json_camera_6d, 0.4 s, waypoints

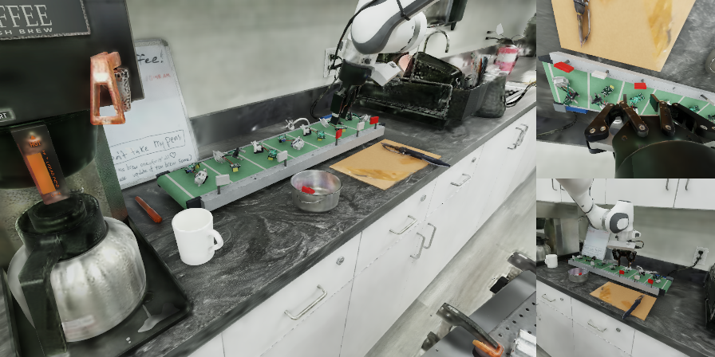R 209 -178 920, -16 78 61, -56 44 -70, 55. Camera 425, -1 -87 -49
{"arm": {"position": [0.209, -0.178, 0.920], "rotation": [0.811, 0.453, -0.371, -0.564, 0.435, -0.702], "gripper": 0.055}}

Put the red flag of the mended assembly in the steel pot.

{"arm": {"position": [0.213, -0.176, 0.906], "rotation": [0.819, 0.439, -0.368, -0.550, 0.419, -0.723], "gripper": 0.055}}
